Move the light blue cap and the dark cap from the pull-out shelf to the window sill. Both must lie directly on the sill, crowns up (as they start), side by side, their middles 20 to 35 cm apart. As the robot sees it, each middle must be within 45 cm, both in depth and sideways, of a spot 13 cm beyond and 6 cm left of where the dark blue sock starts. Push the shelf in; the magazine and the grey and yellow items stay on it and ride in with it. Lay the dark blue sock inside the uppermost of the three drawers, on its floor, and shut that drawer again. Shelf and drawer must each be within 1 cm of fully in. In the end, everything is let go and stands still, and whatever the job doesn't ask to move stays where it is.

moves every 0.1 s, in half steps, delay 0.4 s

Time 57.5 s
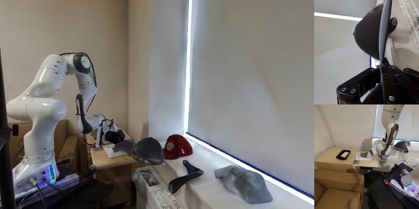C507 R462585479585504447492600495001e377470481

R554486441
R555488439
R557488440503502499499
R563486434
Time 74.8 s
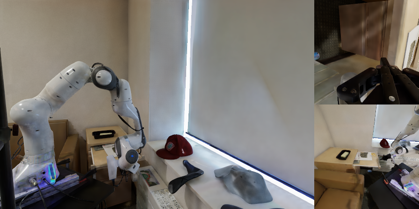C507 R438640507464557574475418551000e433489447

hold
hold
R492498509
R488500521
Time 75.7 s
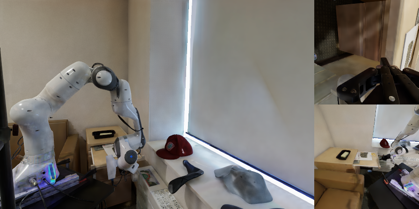C507 R436640509464555575476417550000e433489447

R464514560496496500500
R456514576499496502500
R450516587503496502500
R450516596509496505500
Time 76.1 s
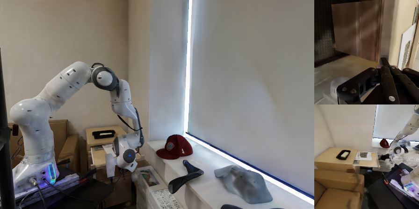C507 R434639514464555576476416549000e432489448

R450518600512496507500
R455520592514496508500
R455520594517496510500
R454518596519496511500
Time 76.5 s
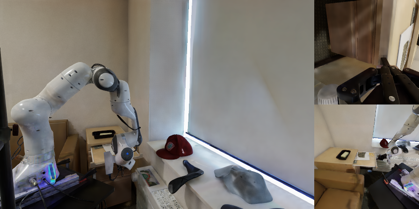C507 R428638524464552577478414547000e432491452

R457518591519496511500
R455518594519498511500
R452518599522498510500
R455516594520498509500
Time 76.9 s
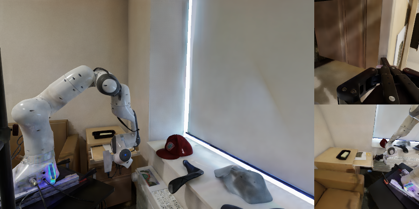C507 R422639536461544581481410539000e433496455

R453516598520496509500
R451516601521496512500
R454516596519496511500
R452516599521498512500
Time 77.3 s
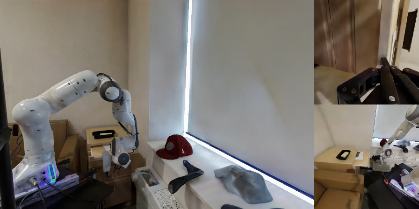C507 R416639547459533585486406530000e435504458

R451516601522498510500
R454516596520498509500
R452516599520498509500
R451518601519498511500
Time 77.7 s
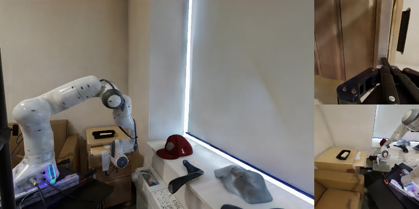C507 R410639559457522588491402520000e436513462

R460518586516498509500
R461518581514498508500
R465518574512498507500
R472518560509498505500
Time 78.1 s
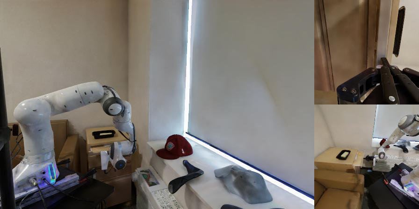C507 R405639571457511590495401510000e435522465

R473518556507498504500
R476518551505498503500
R477518544
R477518540
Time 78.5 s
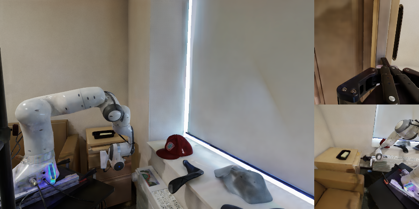C507 R400639580457503590499400503000e433529469

R478518538
R477518535
R478518534e469514538
R478518534e468512539
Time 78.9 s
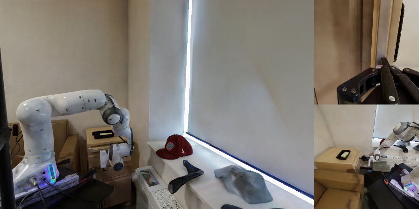C507 R398639585457500590500400500000e432533471

R477518533
R477518528497494501500
R481518521497494501500
R485518514497494501500
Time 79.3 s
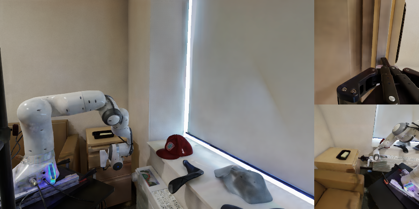C507 R397639588458499591500400499000e430534473

R487518511496494502500
R488518509496494502500
R486518508496494502500
R486516508496494502500
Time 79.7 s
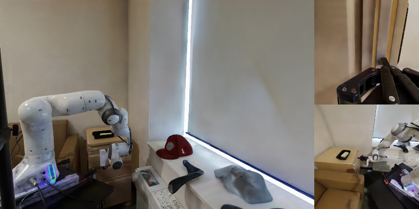C507 R396639590458499591499400499000e429534475

R487514506
R491508504
R496504500
hold
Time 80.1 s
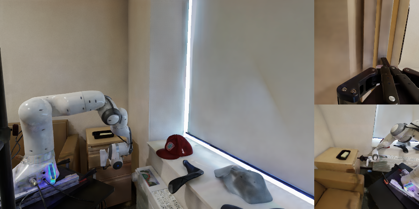C507 R396640591456500590500400500000e428535476

hold
hold
hold
R502496492
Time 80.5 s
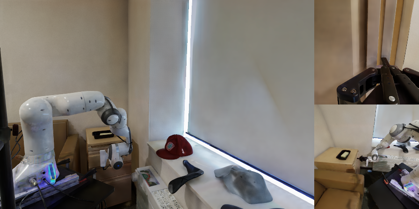C507 R395641592455500589500400501000e426535478

R506494485
R508492477
R511490472
R512490470500500500524
R512490470500500500524
R510488474500500500540
R509486475500500500540
R508486477501500498540
R508486477501500498540
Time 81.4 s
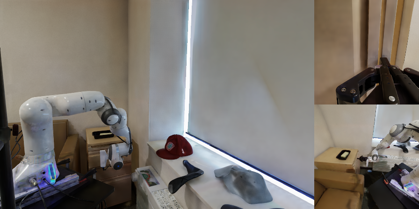C507 R395642591455500589500400501013e427535478

R503488486501500498540e503482499
R497490498501500498537e496486507
R489494512501498498527
R483496522499500497517
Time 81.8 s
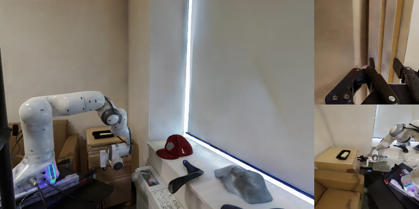C507 R396642590456500590501400501053e427535477

R482500527499500497507
R486502524
R490502529
R494504531
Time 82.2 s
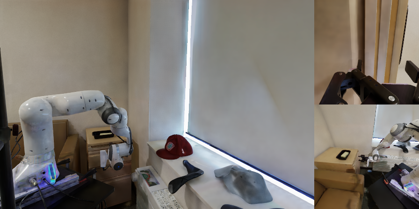C507 R395640589455499589501400500090e427534477

R494504535
R494506535
R496508532
R498512529e478506522
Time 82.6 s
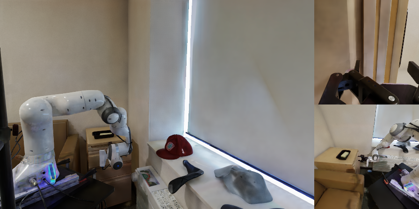C507 R394640590454499589501400500090e426534478

R501512523e482506520
R501514522
R501512519
R503512518
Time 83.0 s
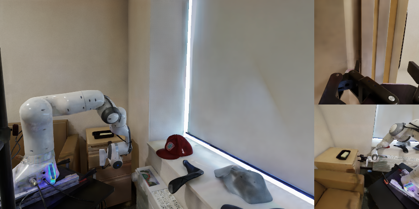C507 R393639592454498589501400499090e426534479

R501512514
R500510512
R499508506
R502508501
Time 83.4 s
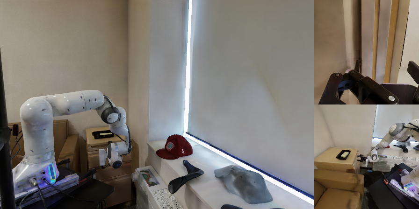C507 R393639593455499589501400499090e425534480

R503506499
R504506498
R503504499
hold
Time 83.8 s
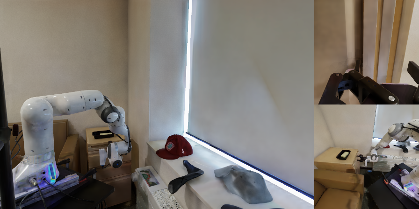C507 R392640595455500589500400500090e423534481

hold
R500494500502500501483
R502486501502500501483
R502478501502500501468
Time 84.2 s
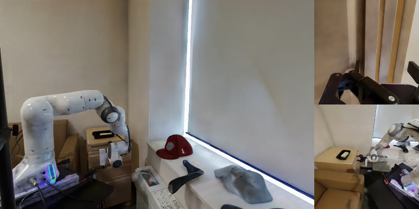C507 R393641595455501589500400501090e423534481

R502472501502500501479
R502474501502500501483
R499468502503500502490
R500458504507500504500
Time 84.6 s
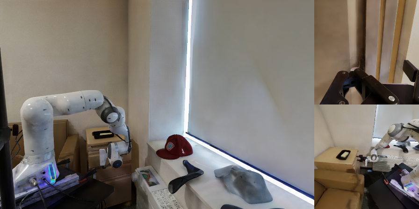C507 R393641595455501589500400501073e423534481

R500458504507500504500
R500458504507500504500
R500458504507500504500
R500458504507500504500
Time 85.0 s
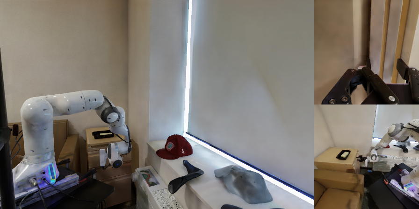C507 R393643594456503590499400503056e424534481

R498458503507500504500
R502454497507500504500
R506450490507500504500
R510446483507500504500
R510442478508498502500
R517442466508498502500
R522442453509498500500
R530442434512496500500
R538442421512496500500
R531442433513496501500
